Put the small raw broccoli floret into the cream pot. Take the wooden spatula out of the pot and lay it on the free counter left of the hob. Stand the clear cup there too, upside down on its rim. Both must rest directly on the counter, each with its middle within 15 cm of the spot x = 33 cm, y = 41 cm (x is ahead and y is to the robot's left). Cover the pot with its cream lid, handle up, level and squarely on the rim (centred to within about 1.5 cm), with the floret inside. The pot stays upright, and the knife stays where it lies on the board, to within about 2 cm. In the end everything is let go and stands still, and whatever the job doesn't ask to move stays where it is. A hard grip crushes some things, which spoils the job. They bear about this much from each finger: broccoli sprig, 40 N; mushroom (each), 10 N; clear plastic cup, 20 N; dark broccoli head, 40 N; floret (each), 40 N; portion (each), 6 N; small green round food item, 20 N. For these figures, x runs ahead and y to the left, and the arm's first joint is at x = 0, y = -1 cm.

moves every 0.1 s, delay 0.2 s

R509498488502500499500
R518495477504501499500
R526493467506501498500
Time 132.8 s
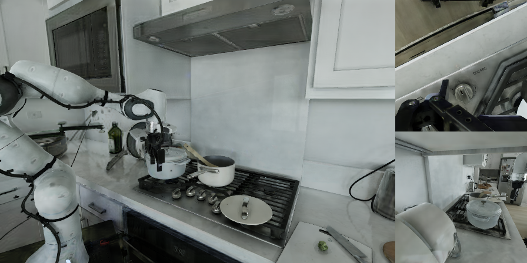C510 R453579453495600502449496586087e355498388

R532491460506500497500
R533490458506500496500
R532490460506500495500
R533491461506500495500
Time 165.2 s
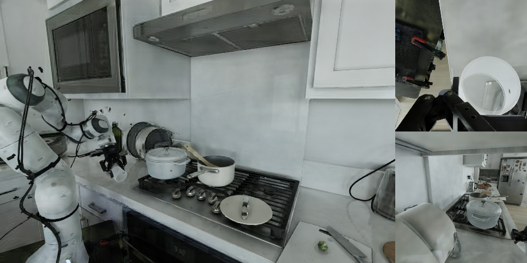C510 R392605495535590474559501581063e347499403

R492499509505499507500
R485498516509498514500
R479498521512498519500
R476497521513497522500
R474498521513496522500
R473500519513496523500
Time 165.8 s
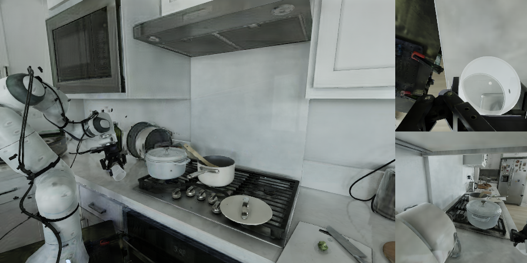C510 R387605502521596484557501582063e349498402

R473502518513496523500
R473503518513496523500
R473504518513496523500
R472504518513496523500
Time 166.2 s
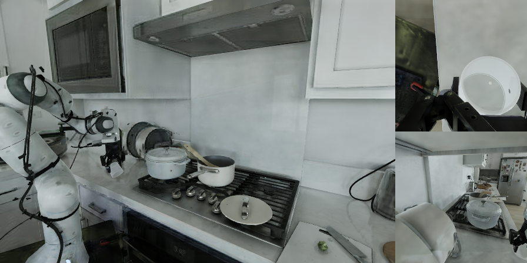C510 R380603509498600499554502584063e353497401

R472504519513496523500
R472504519513496523500
R472504519513496523500
R472505518513496523500
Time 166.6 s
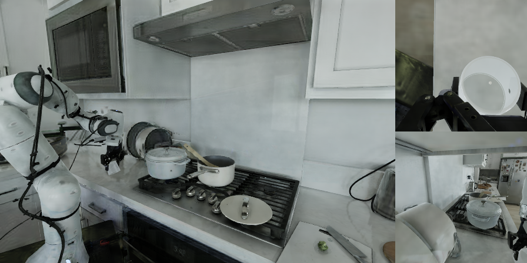C510 R372603517475596513551502586063e358495401

R473511516513496523500
R474516515512496523500
R477526511512496522500
R479533508511496521500
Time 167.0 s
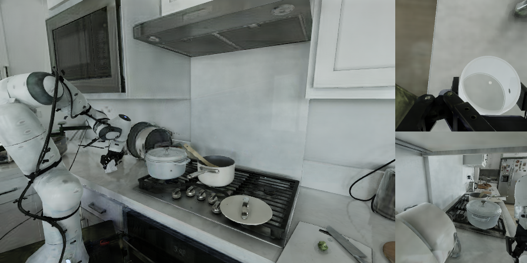C510 R365603524452584525547500588063e365494405

R485532503507497515500
R490527500503498508500
R492519498500499504500
R492511498
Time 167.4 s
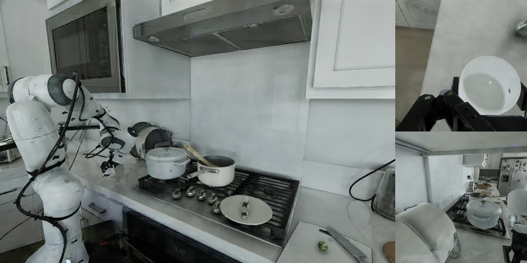C510 R362611526438572531545500589063e372494413

R492506498
R493504498
R493503498500499500524
R494502498500499501524
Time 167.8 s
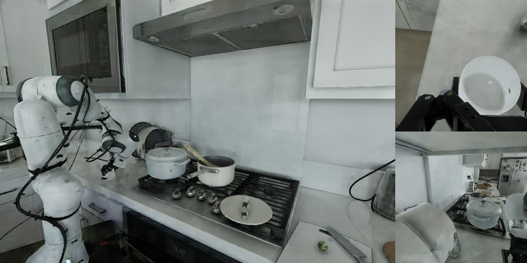C510 R361614526438572531545500590063e375494416

R494502498500500501522
R494502498499500501513
R494502497
R495503497
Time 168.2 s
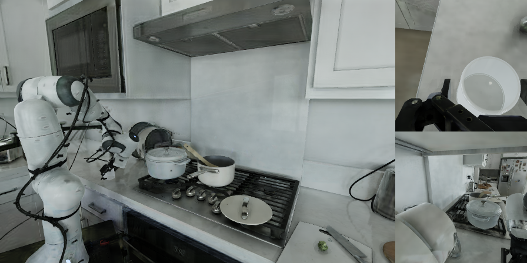C510 R361614526438571531544499590087e375494416

R497502497
R499502498
R500501498
R500501498
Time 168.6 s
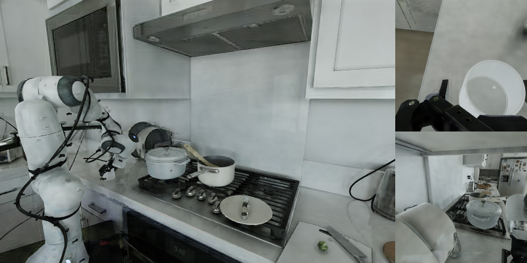C510 R359614526437571531544500590087e375494416

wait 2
R499480497
R498460496
R493449489
R488445480
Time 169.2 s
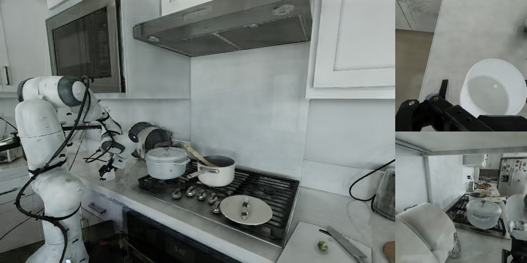C510 R359613526437571531545501589087e373494414

R484450469
R482459460
R488474464499498498500
R494486472499498497500
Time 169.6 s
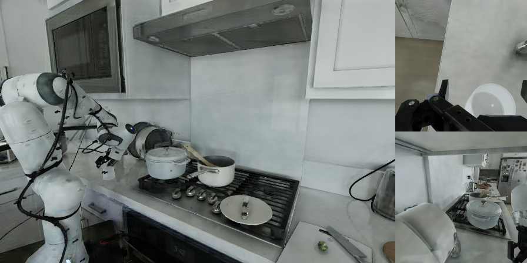C510 R355598523436570532545500589087e366494403

R499494481
R501498487
R501500490
R501500491497498500500
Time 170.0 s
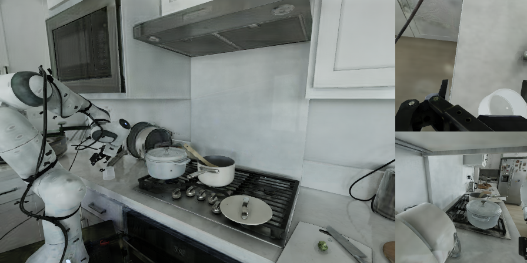C510 R353594519438571533545498589087e361495394

R501499493
R501499495
R501498498
R502499499
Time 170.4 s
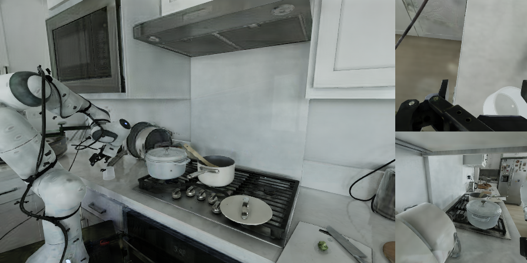C510 R353595516437571530544500590087e360496394

hold
hold
hold
hold
